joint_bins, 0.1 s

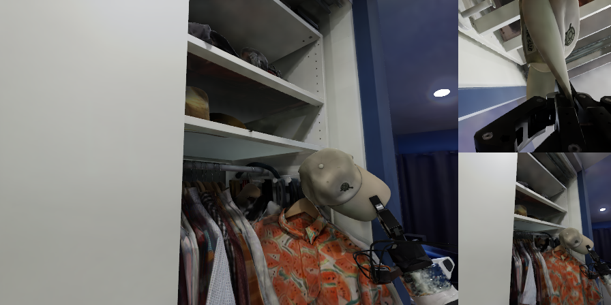R joints 6 -48 -18 -151 157 100 -138, 399 -58 791, 40 12 91, -59 79 16, 4. Camera -11 579 821, 89 -43 16, -44 -90 0

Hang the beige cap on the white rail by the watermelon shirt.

128 129 127 130 131 130 127 1
